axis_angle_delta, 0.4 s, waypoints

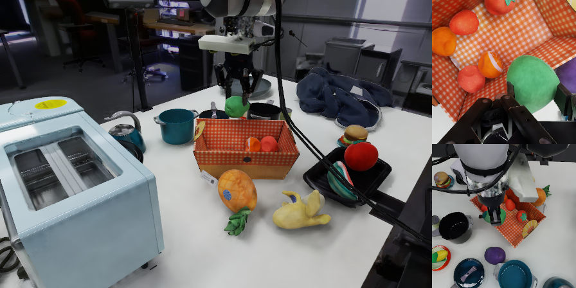R 689 -112 167, -2 4 -100, 98 18 -1, 49. Camera 242 447 454, 59 -62 -52, -73 -69 0

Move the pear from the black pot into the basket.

position: -0.3 5.1 -3.4; rotation: -0.14 -0.06 -0.99 11.6; gripper: 1.0
